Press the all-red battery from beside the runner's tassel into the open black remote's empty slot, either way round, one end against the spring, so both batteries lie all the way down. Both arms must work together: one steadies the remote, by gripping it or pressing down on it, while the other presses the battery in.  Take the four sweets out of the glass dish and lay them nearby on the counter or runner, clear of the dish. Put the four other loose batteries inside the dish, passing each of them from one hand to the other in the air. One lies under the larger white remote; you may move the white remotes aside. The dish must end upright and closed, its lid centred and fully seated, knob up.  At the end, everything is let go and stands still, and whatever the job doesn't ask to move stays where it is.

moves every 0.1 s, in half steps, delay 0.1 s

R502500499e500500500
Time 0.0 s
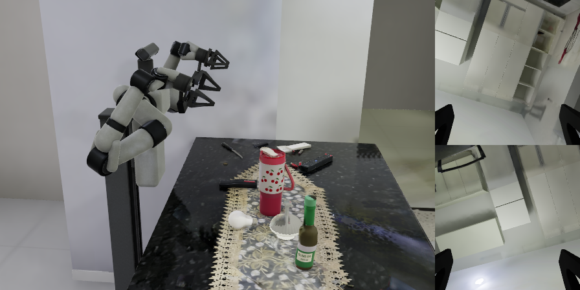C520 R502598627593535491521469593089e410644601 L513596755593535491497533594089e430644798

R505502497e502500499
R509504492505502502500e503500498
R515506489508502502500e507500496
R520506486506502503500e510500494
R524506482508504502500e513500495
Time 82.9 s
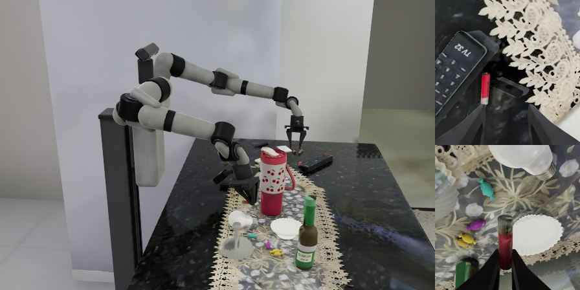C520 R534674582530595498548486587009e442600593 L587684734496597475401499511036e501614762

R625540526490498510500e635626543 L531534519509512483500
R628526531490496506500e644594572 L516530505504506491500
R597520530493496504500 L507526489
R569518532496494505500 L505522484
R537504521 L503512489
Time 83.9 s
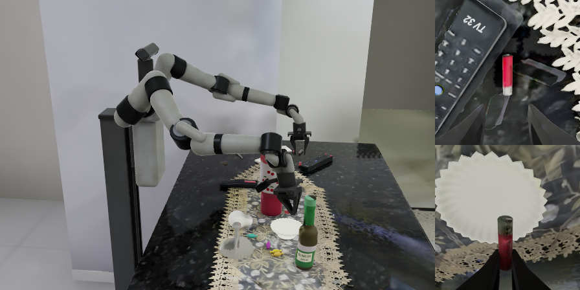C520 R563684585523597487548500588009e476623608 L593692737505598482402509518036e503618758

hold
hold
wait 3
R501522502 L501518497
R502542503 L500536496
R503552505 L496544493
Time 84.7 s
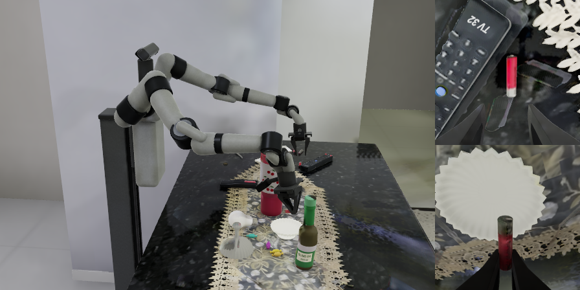C520 R564685586524596487547500588009e477624608 L594695737506598482402510518036e504620756

R498558505 L495538491499502503500
R501546502 L501528493
R504534502 L501524493
R503520501 L495516491
R500510500e503494501 L495508496
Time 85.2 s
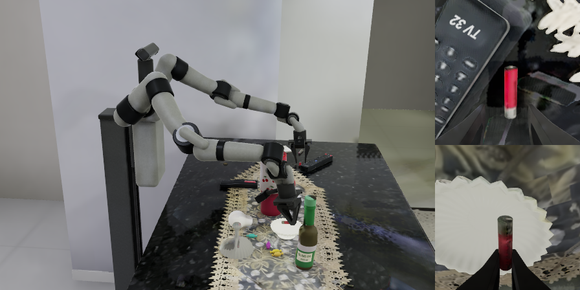C520 R564694586522597488547500588009e478628610 L594702736506598481402509519036e505624753

R502504499e502492499
hold
hold
hold
hold
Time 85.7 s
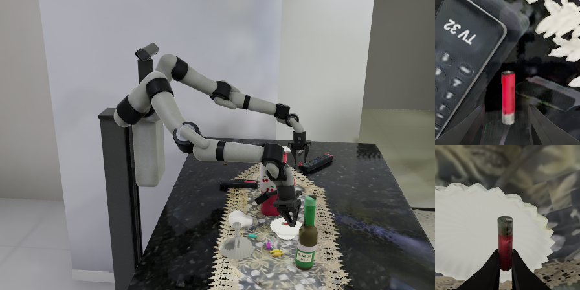C520 R564695587522597488547500588009e478628610 L594702736505598481402509519036e505624753

hold
hold
R499500498500502500510 L500500500500500500473
R499500498500502500510 L500500500500500500473
R498500497498500501508 L500500500500500500486
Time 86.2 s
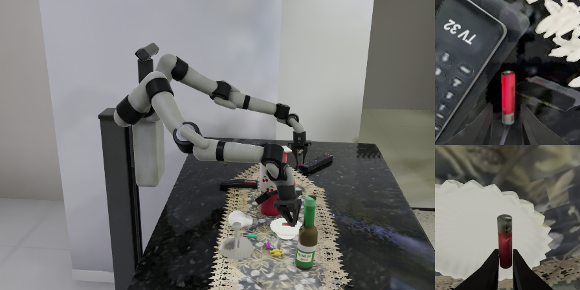C520 R564695587523597489548499588017e478628610 L594702736505598481402509519009e505624753

hold
hold
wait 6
R497472502507498501507 L498476501496508498500
R493444504513496499507 L498452504491514496500
R467416507522492494505 L491424500486520492500
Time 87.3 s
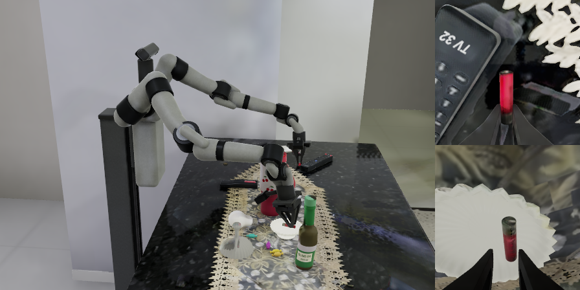C520 R562693587521597492547497588024e474625607 L592701734504597477404509525009e503622756

R438404505527490491500 L488404495485524486500
R394422487526490497500 L466412464482530485500
R371444483526492501500 L449426442480530486500
R366450491529490502500 L438438432480530486500
R372440497531488498500 L439438429480530486500
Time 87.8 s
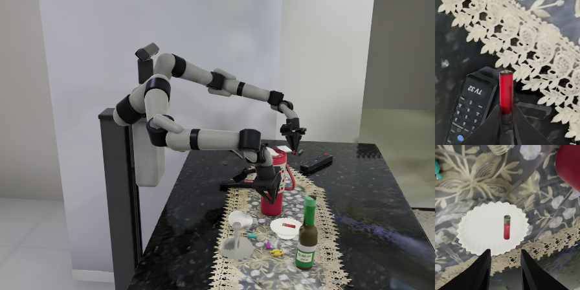C520 R544673589526595517538474589024e457615595 L583683722505592461413524544009e497615770

R380432511532488496500 L440434431480530486500
R381432526533488497500 L440434426480530486500
R413434558535488501500 L439436424480530486500e482492524
R442430581535486501500 L439438424479530487500e486496520
R491428611536486495500 L440438422477530488500
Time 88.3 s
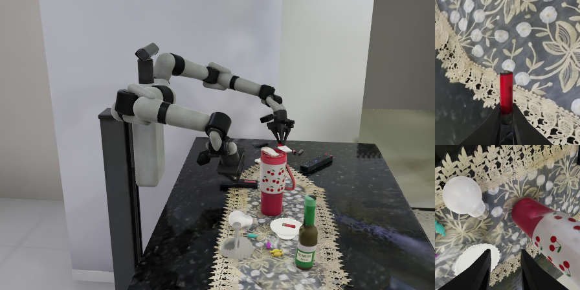C520 R517657598524585548527447581024e437594592 L566667701502583445433542561009e492610777

R521426622535486492500 L438444423480530488500
R530436626530486492500 L434440420480532488500
R527444629532486496500 L432440417480532488500
R526444628532486496500 L436436415479532487500
R526442628534484495500 L433434409477534488500
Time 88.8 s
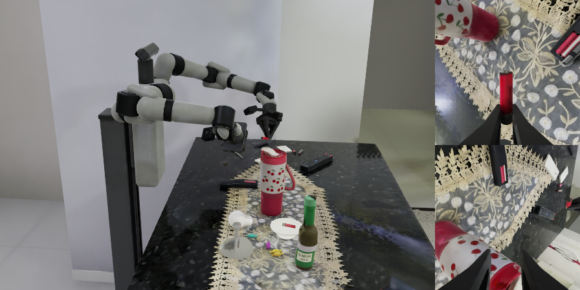C520 R522642628521566572517425564024e438596592 L550654682492572431456559568009e492610778

R528446627531486494500 L442442422480528488500
R528458622527490494500e538584494 L456450438483522491500
R518482593516494496500e528574496 L462458448488520491500
R508512562509496500500 L463458447488520491500
R504524528 L476472465492512493500e509512488
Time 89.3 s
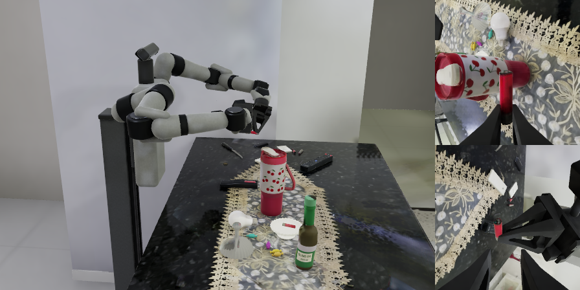C520 R528633655517550585509414550024e445611590 L536642664480563425478572566009e495611773

R502502512 L492484486496504498500e502510496
R502496503
R502496503 L501506502
R502496503 L501504502
R501496502
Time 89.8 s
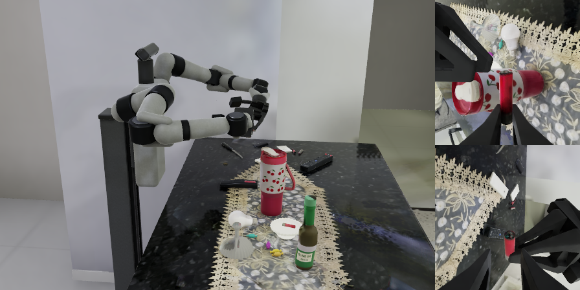C520 R528635657516550585509413549024e446614590 L535639662480561424481574564009e496612772

hold
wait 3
R503506517
R506512531
R505516536
R503520530
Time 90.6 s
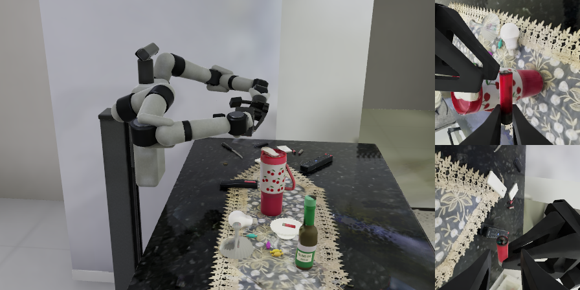C520 R529636661517550585508413549024e447616591 L535639662480561424481574565009e496612772

R503512517
R500506504
hold
R500504500
hold
R500504500
hold
R498502501502500499484
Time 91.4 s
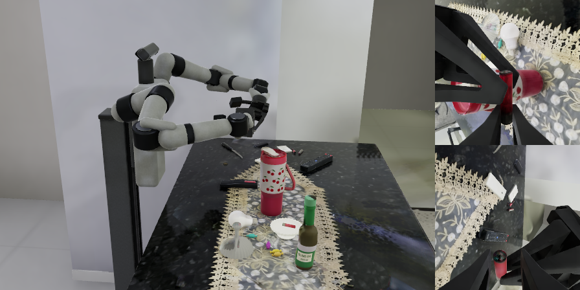C520 R529637664516550585508413549024e448619591 L535639662480561424481574565009e496612772

R500502500502500499484
R500500500502500499492
R498494501
R498496501
R500496500
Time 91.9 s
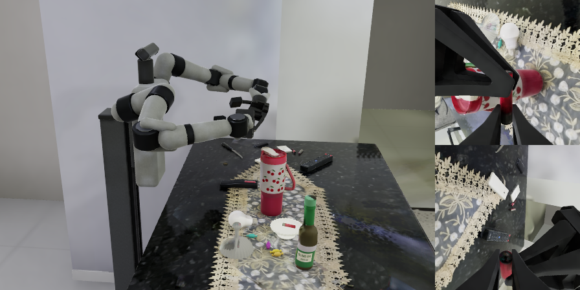C520 R529638663516550585508414550009e448619591 L535639662480562424481574565009e496612772

R500496500
hold
hold
hold
hold
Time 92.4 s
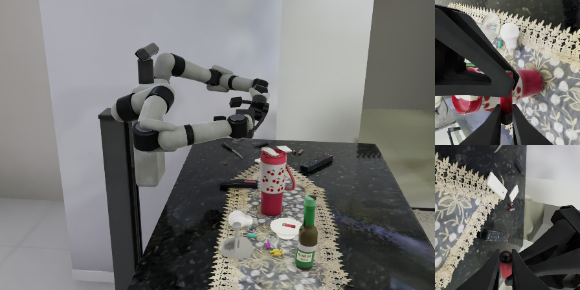C520 R529638663516550585508413549009e448619591 L535639662480562424481574565009e496612772

hold
L500498500498500501516
L500498500498500501516
L500500500500500500509
hold
hold
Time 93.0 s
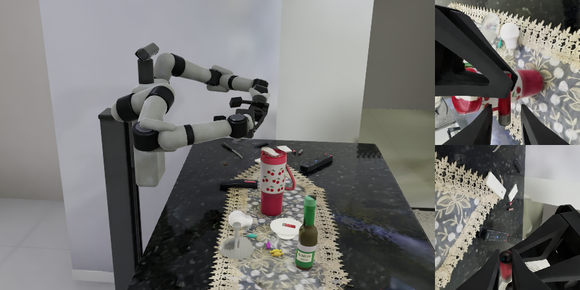C520 R529638663517549586508413548009e448619591 L535639662480561424481574565024e496612772

hold
L506484522
L511468544
L538492580511488496500
L557520601524476493500
R496494481498500501500 L565546610532470496500
R492486461 L567556611534466495500
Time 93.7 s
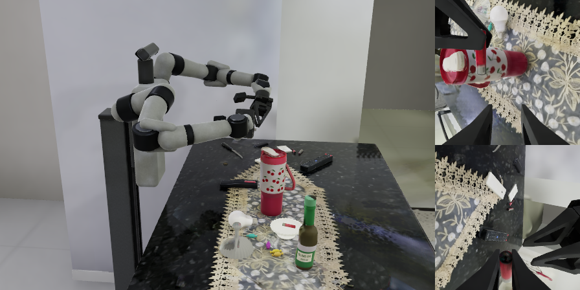C520 R529638663516549585508413549009e447618591 L543639677488567427474569568024e491608778

R487506432488506502500 L566560608534468495500
R482528416480510505500 L567558611534468495500
R475552406474512508500 L567556611534466495500
R471562404473512509500 L565556610535466496500
R470560402471510510500 L563558611535468496500
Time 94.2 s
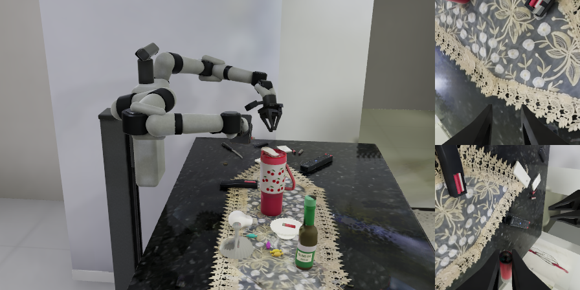C520 R525644642522563575515422561009e440604590 L561655706510587451454547575024e486604784

R472558401471510510500 L565556610534468495500
R482554400472512507500e492440518 L562554610532468496500
R491550399471514505500e496462514 L562554610532466496500e508520498
R511552402470514503500 L563556607533468497500e514526492
R519560404469514506500 L559562600531468498500
